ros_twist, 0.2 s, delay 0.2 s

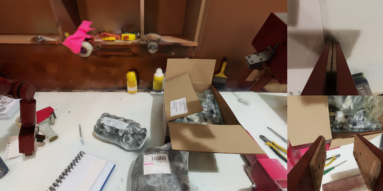R 492 -293 374, 35 -2 -94, 93 -8 35, 27. L 531 482 16, -21 26 -94, -85 -52 5, 0. Base. Camera 170 -2 535, 84 0 -54, 0 -100 1

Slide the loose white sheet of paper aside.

right_twist: {linear: {x: 0.000, y: 0.000, z: 0.000}, angular: {x: 0.00, y: 0.00, z: 0.00}}
right_gripper: {position: 0.026}
left_twist: {linear: {x: -0.016, y: 0.018, z: 0.121}, angular: {x: 0.02, y: 0.00, z: 0.10}}
left_gripper: {position: 0.000}
cmd_vel: {linear: {x: 0.000, y: 0.000}, angular: {z: 0.00}}
